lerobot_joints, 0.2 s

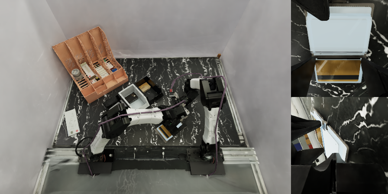R joints 6 130 77 -75 -49 -48, 229 -168 22, -48 71 -53, 34 -41 -85, 0. L joints -70 120 87 -34 -6 -15, 161 -122 29, 23 -32 -92, -80 -60 1, 84. Camera -182 10 962, 51 1 -86, 0 -100 -2
{"right_j1.pos": 6.1, "right_j2.pos": 129.6, "right_j3.pos": 77.5, "right_j4.pos": -75.2, "right_j5.pos": -49.0, "right_j6.pos": -47.9, "right_grip.pos": 0, "left_j1.pos": -70.2, "left_j2.pos": 120.3, "left_j3.pos": 87.5, "left_j4.pos": -34.3, "left_j5.pos": -6.1, "left_j6.pos": -15.4, "left_grip.pos": 92}

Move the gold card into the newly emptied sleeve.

{"right_j1.pos": 6.1, "right_j2.pos": 129.6, "right_j3.pos": 77.5, "right_j4.pos": -75.2, "right_j5.pos": -49.0, "right_j6.pos": -47.9, "right_grip.pos": 0, "left_j1.pos": -70.4, "left_j2.pos": 119.2, "left_j3.pos": 85.6, "left_j4.pos": -32.6, "left_j5.pos": -6.4, "left_j6.pos": -15.6, "left_grip.pos": 86}
